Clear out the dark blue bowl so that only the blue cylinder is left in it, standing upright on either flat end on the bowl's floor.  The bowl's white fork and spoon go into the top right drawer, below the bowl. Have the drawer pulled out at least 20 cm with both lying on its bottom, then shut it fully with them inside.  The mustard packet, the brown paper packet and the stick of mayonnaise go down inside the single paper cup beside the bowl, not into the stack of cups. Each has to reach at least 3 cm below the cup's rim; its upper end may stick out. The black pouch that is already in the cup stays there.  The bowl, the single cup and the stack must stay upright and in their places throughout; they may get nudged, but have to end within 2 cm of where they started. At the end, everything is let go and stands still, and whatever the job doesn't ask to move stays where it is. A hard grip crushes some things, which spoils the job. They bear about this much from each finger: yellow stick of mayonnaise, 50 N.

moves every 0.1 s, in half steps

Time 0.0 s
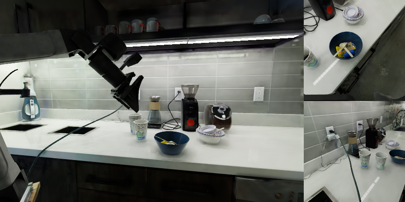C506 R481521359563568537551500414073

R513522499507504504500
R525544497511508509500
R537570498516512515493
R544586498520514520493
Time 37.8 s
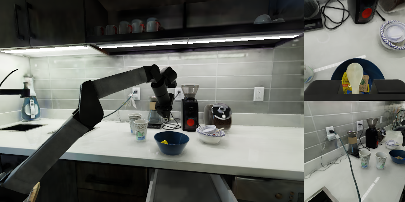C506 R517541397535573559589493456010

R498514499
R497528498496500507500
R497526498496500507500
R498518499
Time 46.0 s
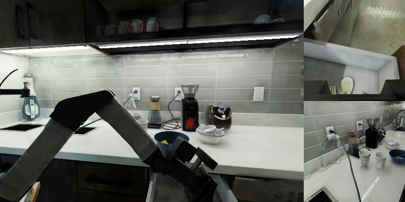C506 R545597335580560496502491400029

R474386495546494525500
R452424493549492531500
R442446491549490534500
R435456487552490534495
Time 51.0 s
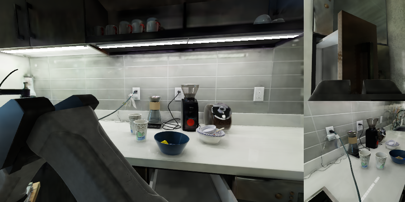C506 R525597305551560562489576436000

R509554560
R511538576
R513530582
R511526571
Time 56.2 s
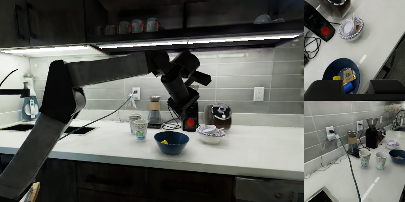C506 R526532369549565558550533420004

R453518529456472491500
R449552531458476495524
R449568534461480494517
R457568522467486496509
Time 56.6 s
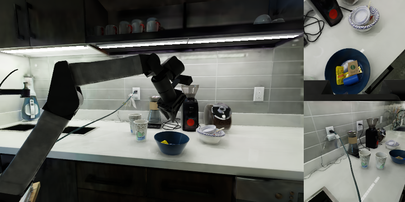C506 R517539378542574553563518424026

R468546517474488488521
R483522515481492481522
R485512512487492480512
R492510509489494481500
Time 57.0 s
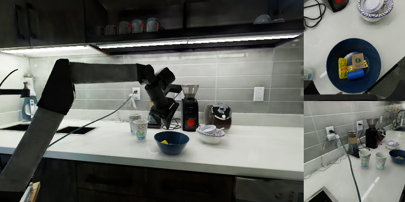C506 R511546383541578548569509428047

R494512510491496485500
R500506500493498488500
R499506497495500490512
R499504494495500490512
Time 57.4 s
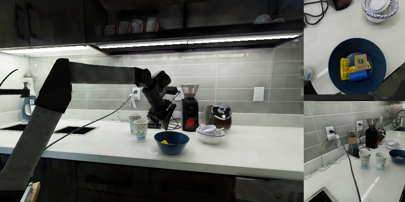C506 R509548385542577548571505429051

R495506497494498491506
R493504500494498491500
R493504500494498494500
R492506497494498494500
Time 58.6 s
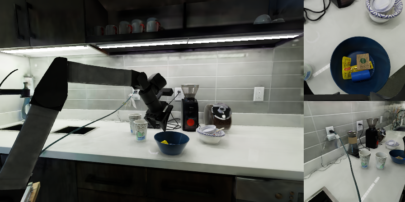C506 R507550387544577546573500431057

R502500494
R500504496
R501502498
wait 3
R520510513499500497500
R540518523498500496500
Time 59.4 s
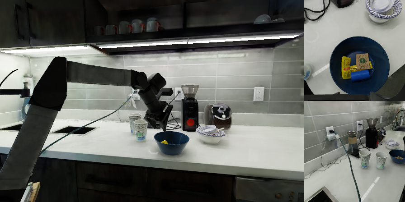C506 R507550387544577546573499431057

R564528537498498492500
R582542543497498491500
R571548538494498494500
R570550536494498494496
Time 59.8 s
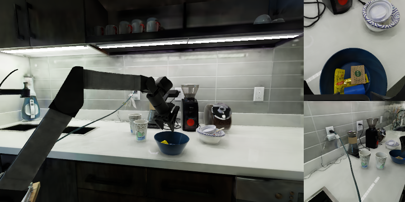C506 R518553393548575546573495432057

R572546537494498494500
R562540533494498494500
R544560524493500500500
R525580513488500507500
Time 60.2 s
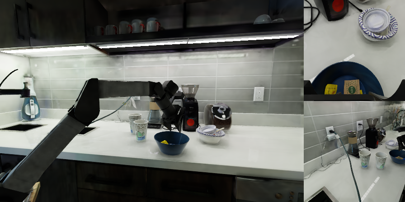C506 R528557397552572546573490432052

R513594509487500513500
R509600508487500516500
R501592503487498516500
R494582501490498515500
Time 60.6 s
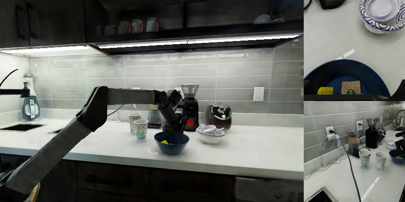C506 R530568398548577542573491432052

R494566501491498513500
R494558501492500512500
R494560501492500512500
R493562500492500512500
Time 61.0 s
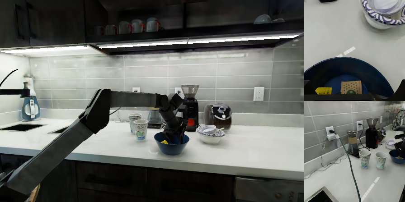C506 R530572398547578541573491433052

R493562500492500512500
R493562500492500512500
R493558500492500512500
R493552500494500510500
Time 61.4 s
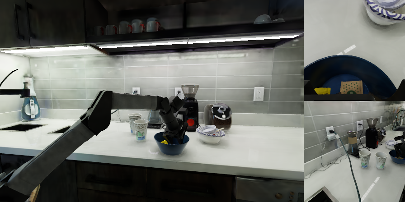C506 R529575398545580540574492433052

R493542500495500508495
R494536501496500507495
R494534501496500507495
R494534501496500507495
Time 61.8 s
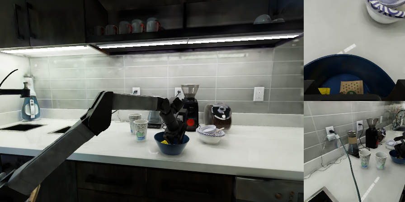C506 R529576398545580539574492433046

R494532501496500507495
R494530501496500507495
R492530497496500507495
R489528495495498508495
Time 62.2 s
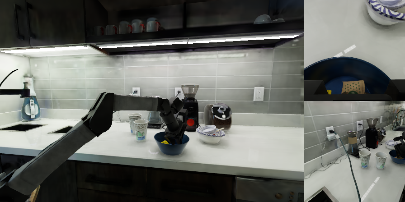C506 R530577399545580540574492433034

R490528494495500508495
R490526494495500508495
R490526494496500507495
R490502494498500503507
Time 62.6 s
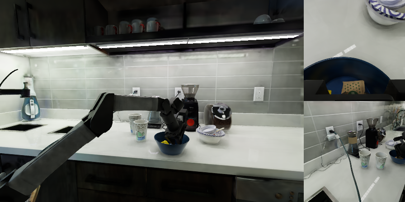C506 R530577399545580540574492433033

R490478494500500500500
R492448495503500495500
R492418495506500490500
R488372492514500483500
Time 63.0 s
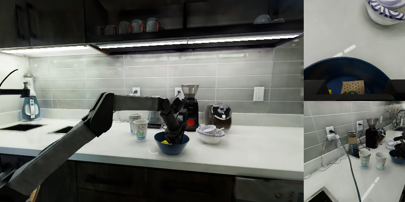C506 R530576398545580539574492433031

R485328493519498474500
R492332497519500474495
R507342504519500470495
R501322513528498463495
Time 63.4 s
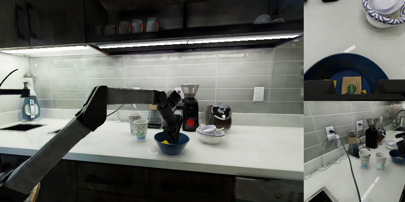C506 R527568397546579540574491433022

R501346513525498469495
R503356514524498470495
R504322524534496462495
R503338521532498466495
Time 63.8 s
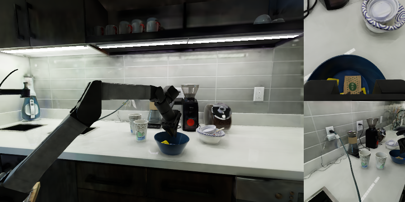C506 R525561397549576543574490433012

R503348518531498467495
R494328527541496462495
R494348525536496466495
R481324533547492461496
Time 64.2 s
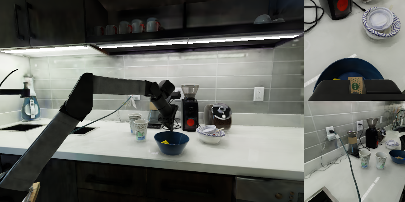C506 R523554398552570548574492433000

R493332533543494463500
R497346527536494466500
R487338535544494462500
R484356528539494466507
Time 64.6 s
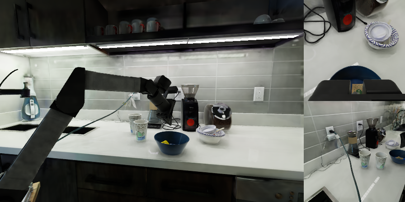C506 R521548401555563556575494434000

R465340537548492462500
R480338535544494462500
R488348526539496466500
R477350533544494462500
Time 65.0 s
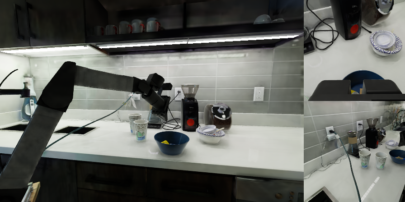C506 R517543405557553563576496435000

R453358539549494460500
R454368535544494464500
R475358531539494466500
R501354517535498468500
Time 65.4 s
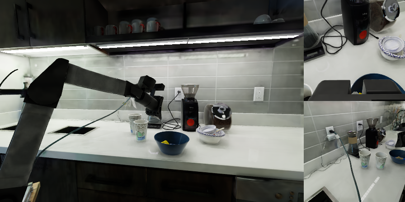C506 R510542410557546569578498437000

R501362506531500470500
R474370514538498467500
R447374527547496464500
R449376527544496464500
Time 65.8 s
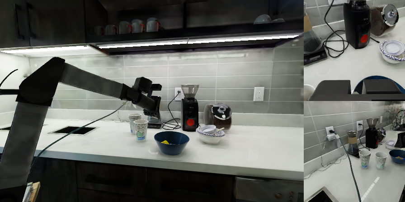C506 R506543411557539572578499438000

R449366539548494462500
R477356525544498464500
R471358519544500464500
R463366524544500464500
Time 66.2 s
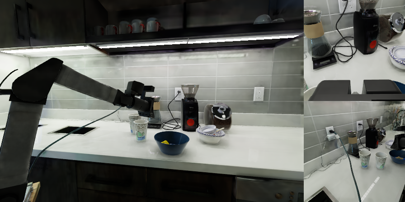C506 R500542417557529577580500440000

R446380529546500465500
R437396535542498468500
R443404533540500471500
R469392518536504473500
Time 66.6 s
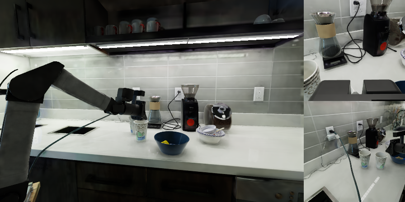C506 R489546424556522580582500443000

R479390510535506475500
R483392508534506477500
R478404508532504480500
R478408508529502481500
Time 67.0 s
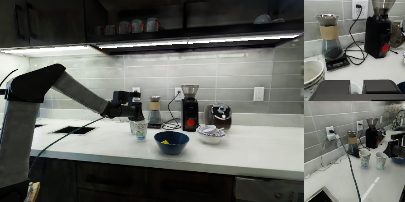C506 R486547426557518580582499442000

R481406507528502482500
R488406504528504482500
R491410503527504484500
R491414503527502484500
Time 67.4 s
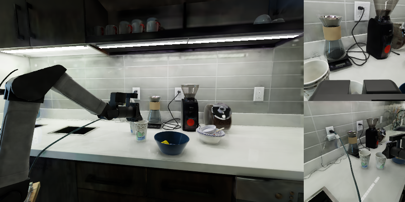C506 R483547427558515580581498442000

R490416505526502486500
R490420505525502487500
R491420503523502486500
R494422501523502486500
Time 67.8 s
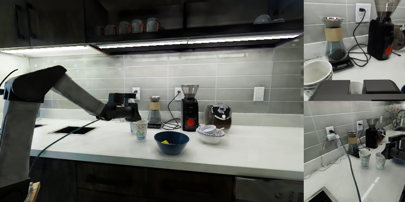C506 R482547428558514580581498442000

R498422499522502488500
R501420498522502488500
R501420498522500488500
R501420498522500488500
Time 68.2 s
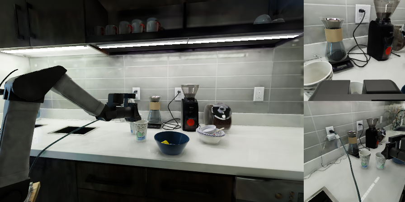C506 R482546428558512580581498441000

R501426498519500489500
R499434497517500492500
R498446496513500494500
R499466497508500495500
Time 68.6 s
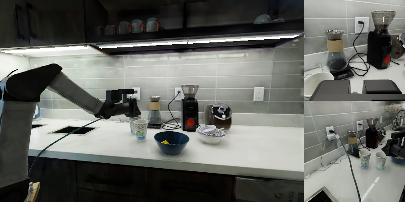C506 R481537428559503581581500441000

R501488498
R502506501
R502510501
R502510501
R502510501
R501508503
R501508503
R502508501
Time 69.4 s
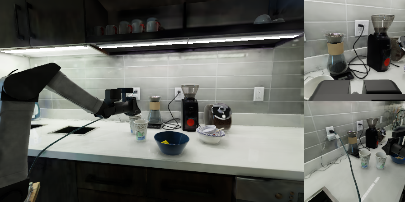C506 R481536428559502581581500441000

R502508501
R502506501
R501504503
R501504503
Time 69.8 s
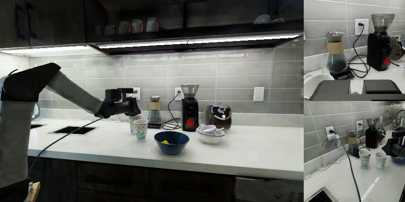C506 R481537428559503581581500441000

hold
hold
hold
hold
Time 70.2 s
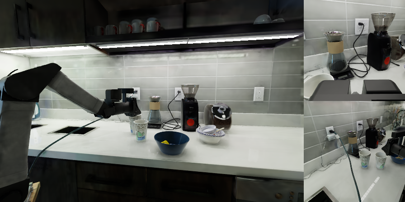C506 R481537428559503581581500441000

hold
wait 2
R515498476491502506514
R529498455483504515510
R541498433474506521519
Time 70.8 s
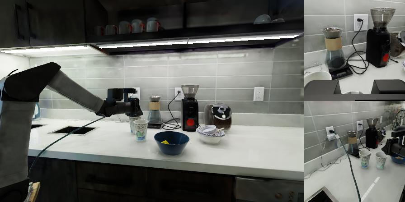C506 R484539426560510580580499440015

R547492416471508527510
R529488429476504523508
R521498428474502526510
R517514425469502530512
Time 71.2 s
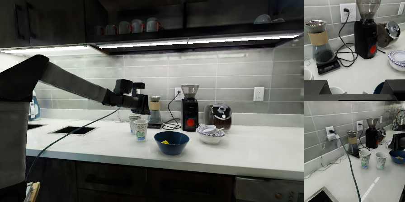C506 R493536416562525574577500436033

R511518435471500527507
R517522430470502528509
R518534428465502532509
R523550424459504538514
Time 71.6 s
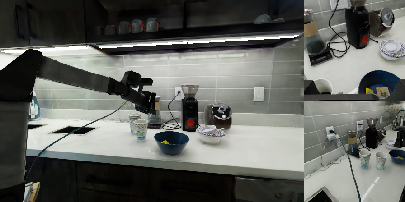C506 R500535406561541568574500433048

R524562423458504539507
R504566438464502534505
R495568445467500533506
R493558452472500529506
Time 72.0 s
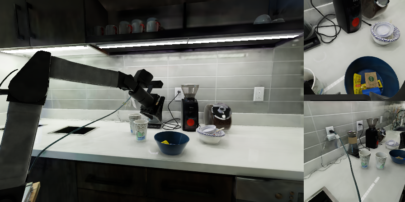C506 R504542397556560558572499431057

R501544458474502526505
R503536459479502522500
R501530462481502519505
R497528467485502516505
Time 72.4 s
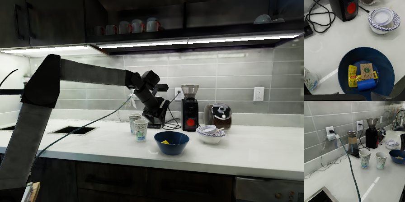C506 R506546393551570551572499430062

R497526472487502513500
R500522474488502511500
R504520476488502511500
R506518475489504510500
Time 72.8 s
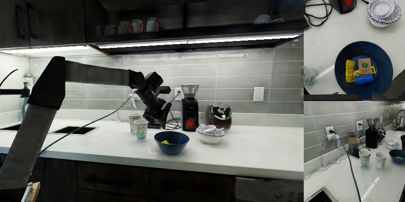C506 R506548390547574547571499430064

R505516477490504508500
R500514481493502507500
R500510486495502504500
R499506490
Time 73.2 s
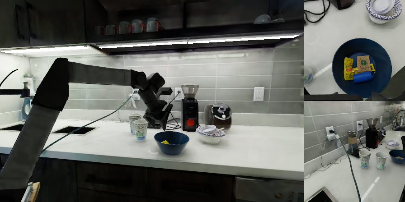C506 R507549389545577545571499430064

R499506490
R501506491
R501504491
R500504493
R499504494
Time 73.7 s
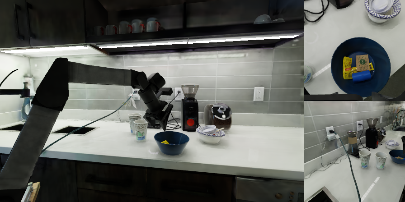C506 R507550388545577545571499429064

R499504497
R498504499
hold
R498504499
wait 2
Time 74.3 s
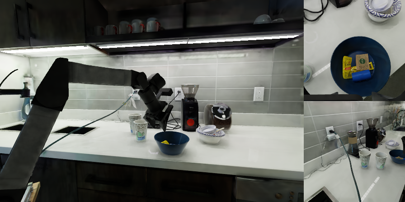C506 R507550388545578544571499429064

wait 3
R522508514499498497500
R545516526502498494500
R568526539502498489495
R581528545504498486495
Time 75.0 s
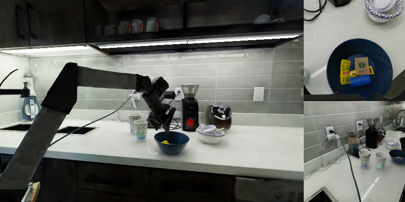C506 R511555391545578544571498430059

R579518544504498483495
R582512546505498482500
R584508547506498480500
R573508542506498483500
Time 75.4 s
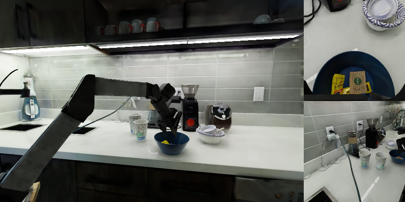C506 R522560397548575544572494431058

R554528530503498492495
R536544521498500499495
R526554515496500502500
R515554510495500504500
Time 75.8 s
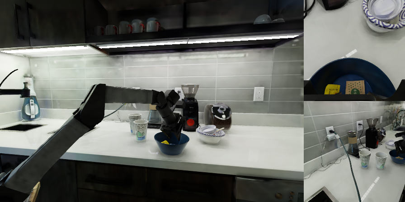C506 R527568399548577543572494431051

R510542506498500503500
R509530508499500502500
R509524508
R509520508500500500500
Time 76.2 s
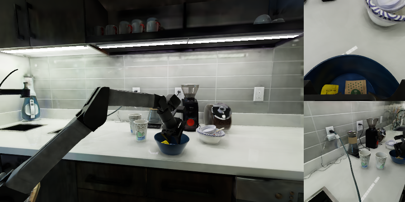C506 R527573399546579542572494431051

R509524508
R507528507499500502500
R508526505
R507526507499500502500
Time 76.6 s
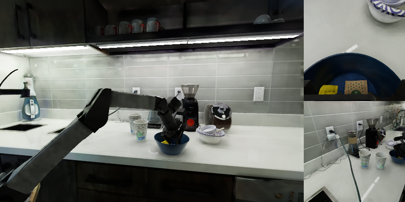C506 R527576399545580541572495431051

R508524505
R507526507499500502500
R507518507
R509510508
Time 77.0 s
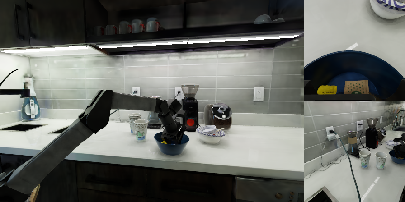C506 R527578399543581540573495431051

R509508508
R507508507
R507508504
R506508506
